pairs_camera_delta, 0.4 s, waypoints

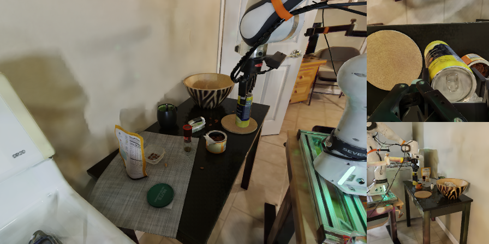R 249 -89 710, 4 86 51, -57 44 -69, 58. Camera 508, -4 -85 -52

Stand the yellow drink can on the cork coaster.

position x=+5 y=-64 z=+137 rotation rx=+0.6 ry=-1.0 rz=-0.4 grip=-40
